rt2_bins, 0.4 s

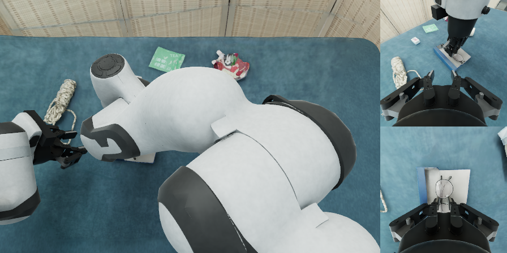R 521 92 36, -1 0 -100, -17 -98 0, 23. L 471 228 106, 43 -49 -76, -75 -66 0, 48. Camera 128 -59 887, 44 -1 -90, -3 -100 0

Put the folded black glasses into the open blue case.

0 128 128 128 128 128 128 243 128 128 128 128 128 128 111
